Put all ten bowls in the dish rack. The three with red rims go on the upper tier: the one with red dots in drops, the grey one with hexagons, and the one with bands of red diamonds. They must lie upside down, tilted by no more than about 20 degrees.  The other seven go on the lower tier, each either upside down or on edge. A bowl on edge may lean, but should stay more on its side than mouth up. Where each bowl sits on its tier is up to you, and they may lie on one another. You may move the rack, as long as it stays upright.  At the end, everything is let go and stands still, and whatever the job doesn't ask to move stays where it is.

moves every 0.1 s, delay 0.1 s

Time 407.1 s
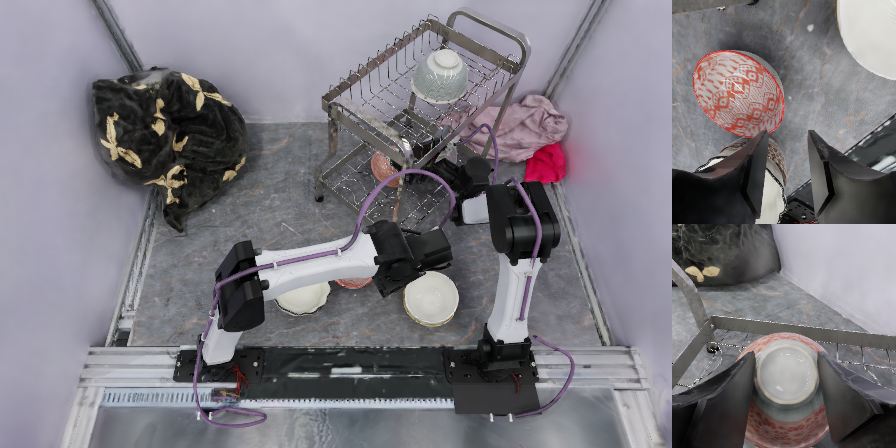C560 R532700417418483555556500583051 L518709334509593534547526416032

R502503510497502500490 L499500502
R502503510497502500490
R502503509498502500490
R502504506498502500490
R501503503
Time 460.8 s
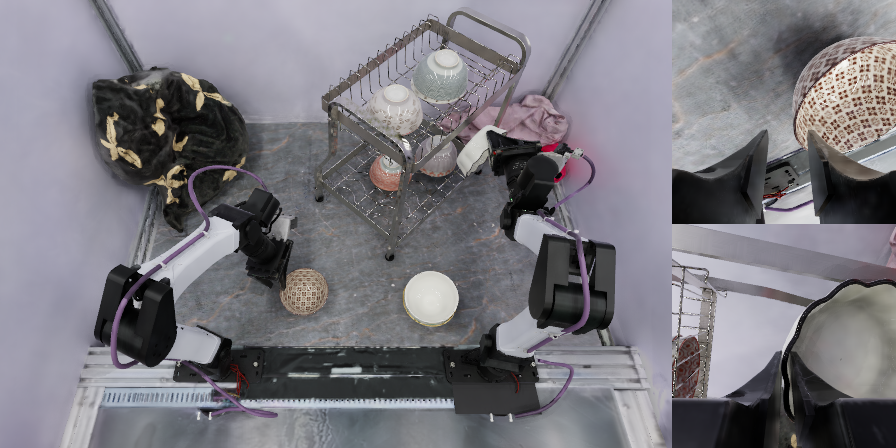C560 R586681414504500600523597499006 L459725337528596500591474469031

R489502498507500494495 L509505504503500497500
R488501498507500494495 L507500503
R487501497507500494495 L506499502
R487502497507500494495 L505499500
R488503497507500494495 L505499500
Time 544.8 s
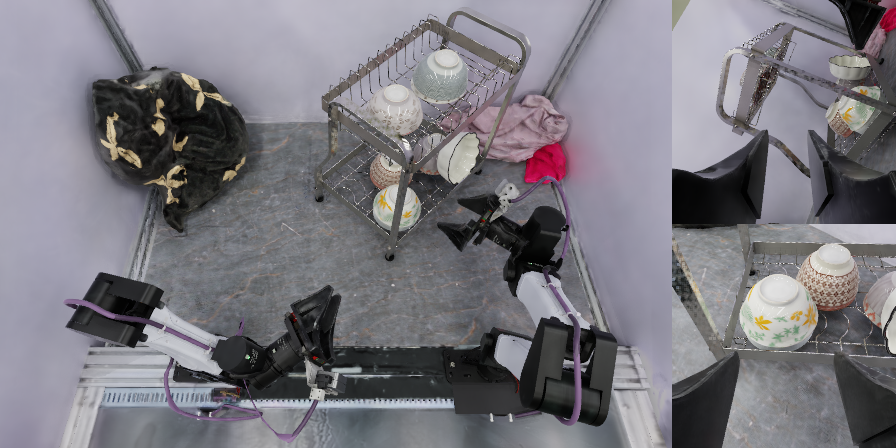C560 R558697369424509565565502576077 L495677313581471551538592491031

R511492488499498498500
R507491489500497498500
R505492490500497499500
R506490491
R507488491502498499500
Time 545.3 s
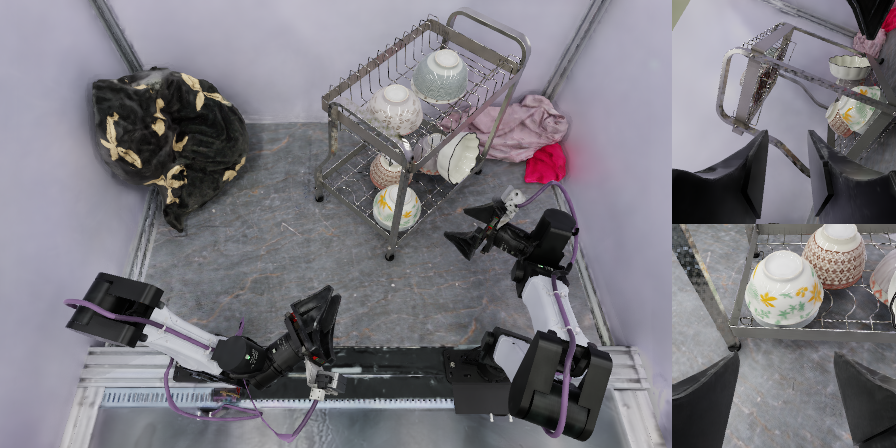C560 R561698365425512565566504575077 L495677313581471551538592491031

R505487493502498499500
R505486493502498499500
R505486493502498499500
R504487494502498499500
R503487496503498499500
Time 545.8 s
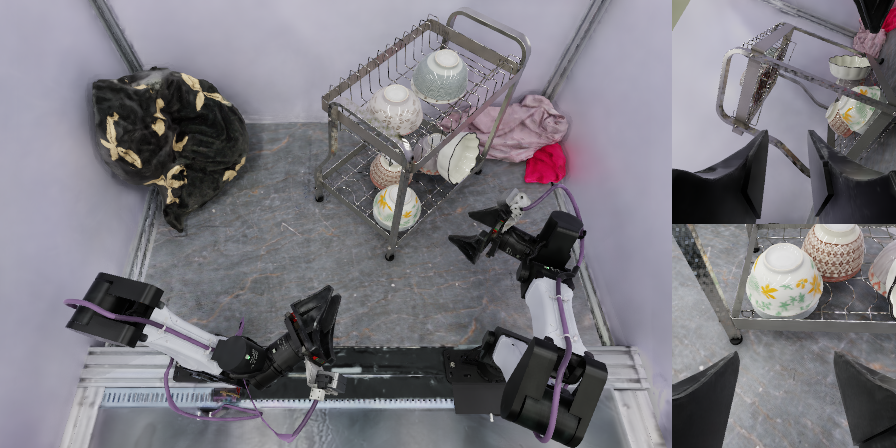C560 R564698363425514565566504575077 L495677313581471551538592491031

R500488497503497499500
R500487498503497500500
R501486499503498500500
R501485500504498500500
R500487500503498500500
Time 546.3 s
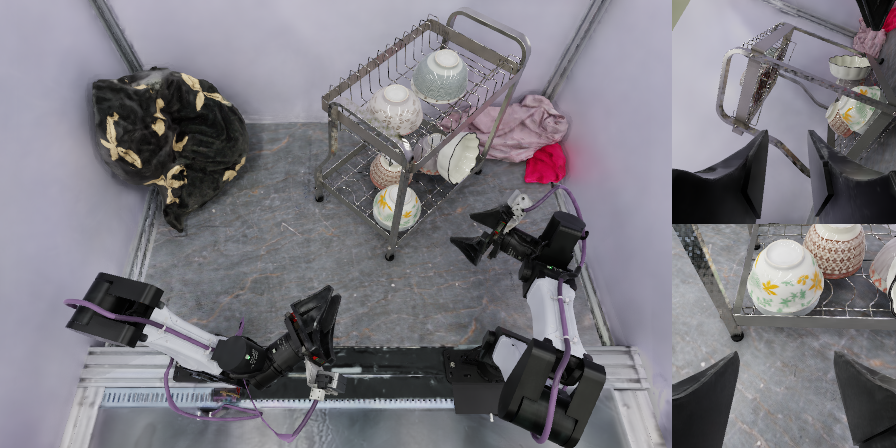C560 R564697362425514565566504575077 L495677313581471551538592491031

R500492499
R500497499
hold
hold
hold
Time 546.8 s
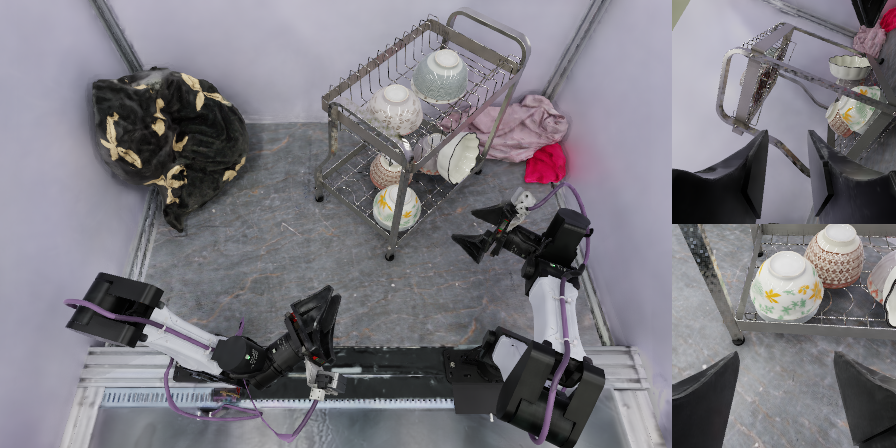C560 R564695362424512563564502577077 L495677313581471551538592491031

hold
hold
hold
hold
hold
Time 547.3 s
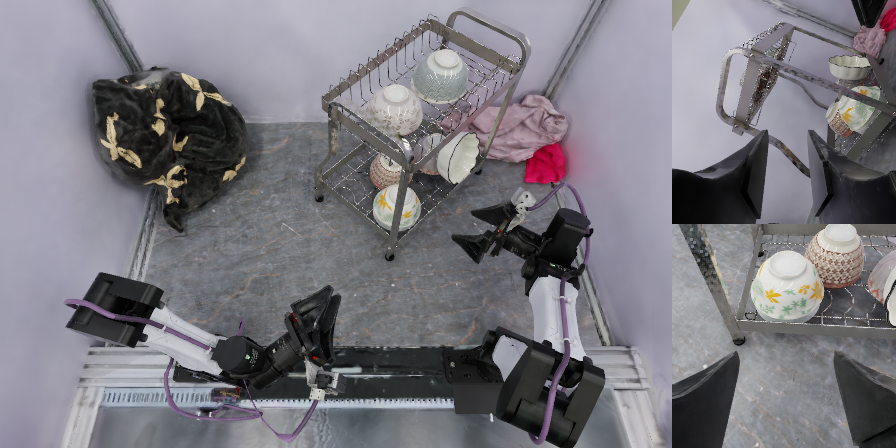C560 R564695362424512563564502577077 L495677313581471551538592491031

hold
hold
hold
hold
hold
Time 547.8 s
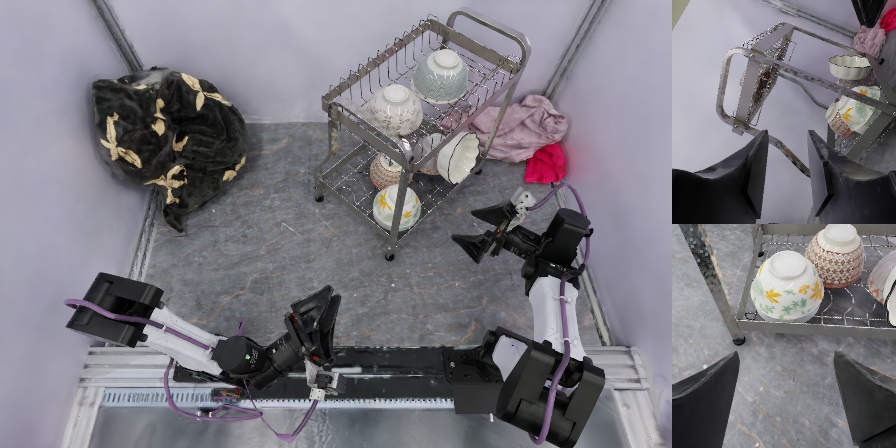C560 R564695362424512563564502577077 L495677313581471551538592491031

hold
hold
hold
hold
hold
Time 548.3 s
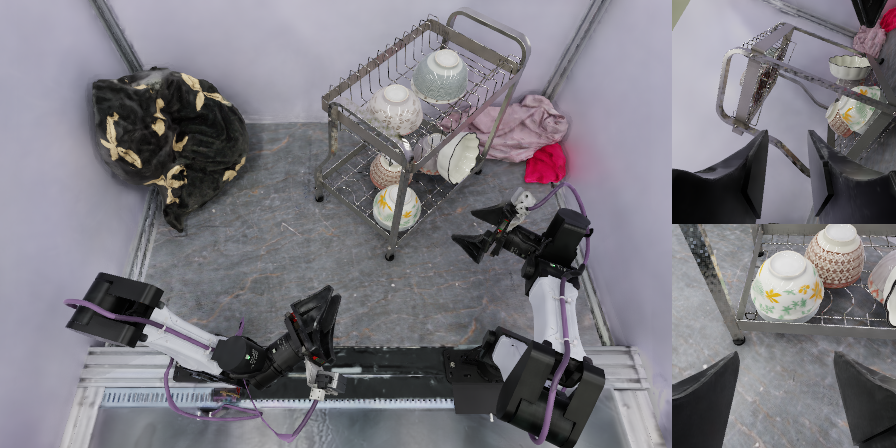C560 R564695362424512563564502577077 L495677313581471551538592491031

done
